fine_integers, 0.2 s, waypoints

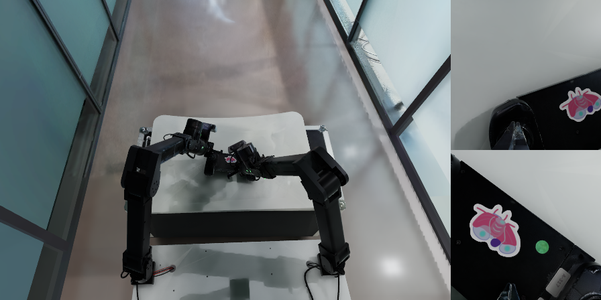R 404 -38 41, 52 28 -81, 47 -88 0, 0. L 465 76 71, 36 -43 -83, -46 -85 25, 0. Camera -158 35 1041, 54 -1 -84, -4 -100 -1
40394,-3825,4128,-27694,-6891,-8926,0,46499,7597,7054,26384,-5709,6489,0

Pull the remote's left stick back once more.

40172,-4006,4031,-27761,-6928,-8893,0,46431,6766,8261,26148,-6516,6623,0
